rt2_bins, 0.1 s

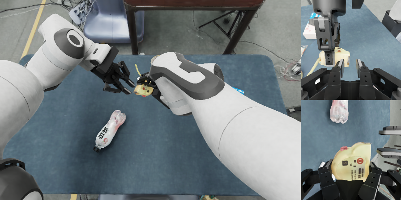R 567 33 189, 23 66 -71, 24 67 70, 61. L 539 95 238, -25 -66 -71, -94 35 1, 25. Camera 219 -8 868, 40 2 -92, 4 -100 -1

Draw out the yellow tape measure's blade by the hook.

0 128 128 128 128 128 128 194 128 128 128 128 128 128 178
